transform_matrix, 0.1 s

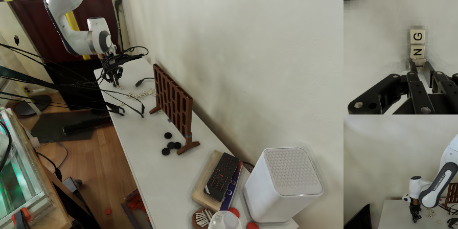R 552 252 14, 0 -1 -100, -100 -1 0, 18. Camera 182 -580 568, 50 52 -69, 69 -72 -3
matrix: 0.015 -1.000 0.001 0.552 -1.000 -0.015 -0.009 0.252 0.009 0.000 -1.000 0.014; gripper: 0.018

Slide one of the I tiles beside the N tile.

matrix: 0.013 -1.000 0.001 0.555 -1.000 -0.013 -0.007 0.253 0.007 -0.001 -1.000 0.014; gripper: 0.000
